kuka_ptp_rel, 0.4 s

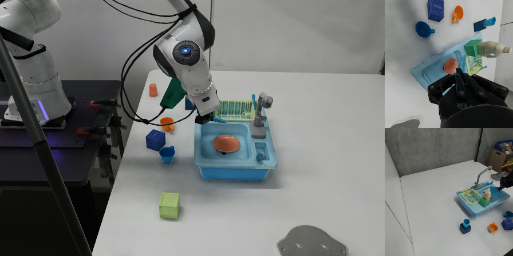R joints -27 28 11 -122 43 144 -29, 572 -87 188, 20 45 -87, 36 79 49, 5. Camera 536 -1041 846, -2 81 -59, 100 2 0

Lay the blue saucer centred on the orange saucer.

PTP_REL {A1 2.40, A2 2.32, A3 -1.31, A4 2.69, A5 -2.32, A6 0.77, A7 3.40}
GRIP(0.1)
